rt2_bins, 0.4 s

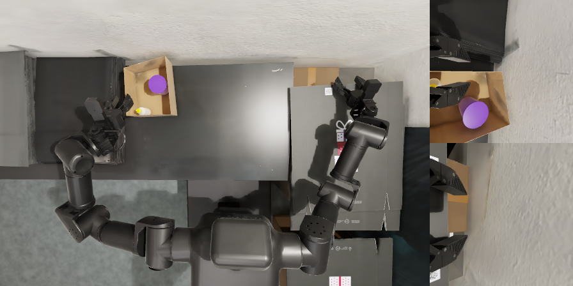R 588 -530 24, 71 3 -70, 4 -100 0, 81. L 483 450 190, 61 6 -79, 9 -100 -1, 42. Camera 374 39 1149, -8 3 -100, 0 -100 -3

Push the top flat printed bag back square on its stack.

0 89 119 130 127 127 124 66 128 128 128 128 128 128 160
